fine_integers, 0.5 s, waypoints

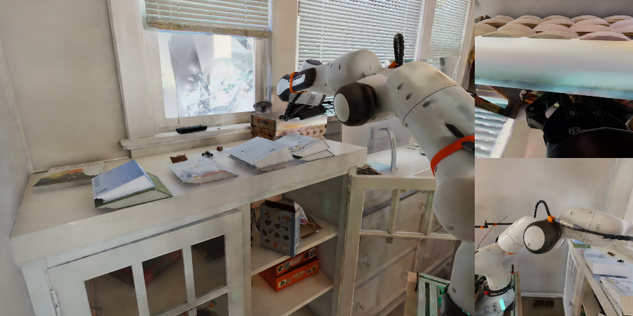R 662 -626 53, 46 -32 -83, 43 90 -11, 20. Camera 127 547 277, 55 -79 -27, -82 -57 -3
66220,-62590,5301,5309,25256,-3116,2011

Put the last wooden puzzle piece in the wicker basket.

66180,-62446,5207,5375,25301,-3030,3645
